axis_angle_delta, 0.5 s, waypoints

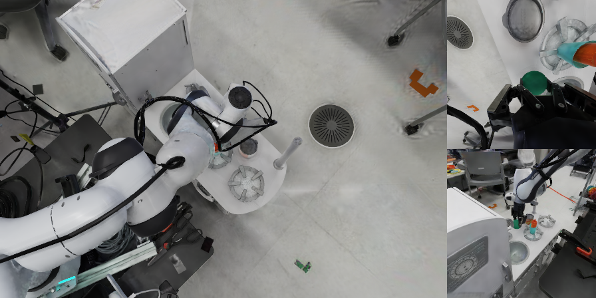R 679 47 63, -1 15 -99, -98 20 4, 57. Camera 391 -257 1376, 15 17 -97, 75 -66 0

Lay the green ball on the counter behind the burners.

position: 1.3 0.6 -3.4; rotation: 0.88 0.43 0.18 1.0; gripper: 1.7
